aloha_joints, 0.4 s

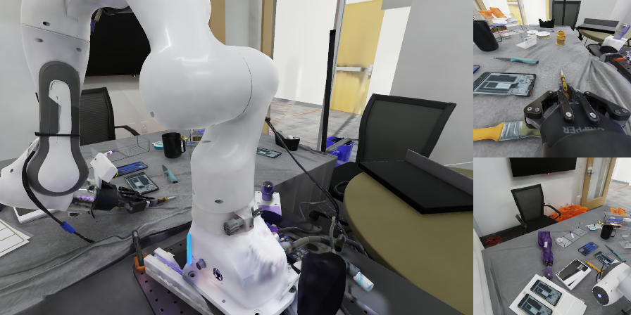R joints 17 40 15 -131 -61 105 -5, 349 26 16, 0 -88 -47, -100 0 0, 18. Camera -315 224 433, 72 -58 -38, -63 -78 0
[0.290, 0.704, 0.268, -2.287, -1.067, 1.826, -0.091, 0.20]

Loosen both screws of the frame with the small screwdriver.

[0.239, 0.537, 0.295, -2.363, -1.028, 1.865, -0.186, 0.00]
